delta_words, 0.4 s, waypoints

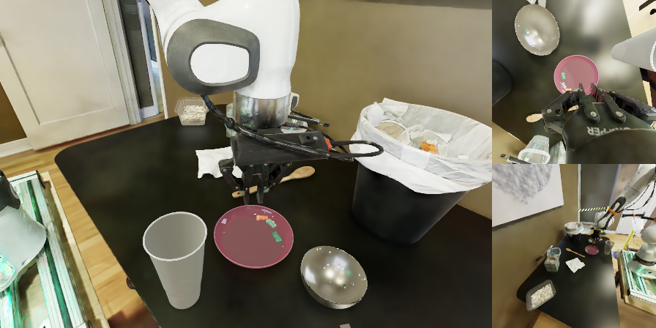R 30 340 392, 0 100 1, -98 0 -21, 23. Camera 497, 3 56 83, 100 -5 0

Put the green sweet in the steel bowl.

R right 54 down 89 away 42 ccw 9 close 1
